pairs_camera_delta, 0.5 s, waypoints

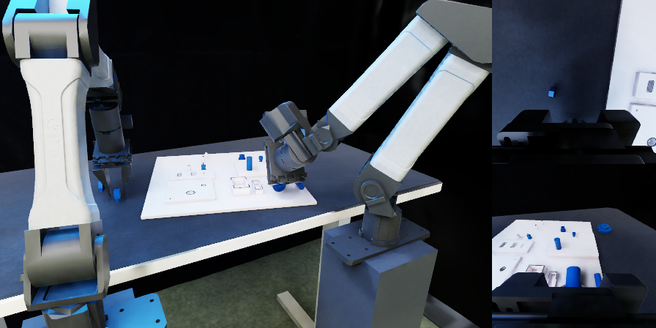R 77 45 787, -18 14 97, 98 -7 19, 29. L -299 61 757, -6 83 56, 96 -9 25, 28. Camera 344, -1 -94 -35

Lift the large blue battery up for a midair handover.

R: position x=-8 y=-39 z=-14 rotation rx=-0.1 ry=-4.9 rz=-2.0 grip=-29 | L: position x=+9 y=-40 z=-18 rotation rx=+1.6 ry=+3.1 rz=+1.1 grip=+30
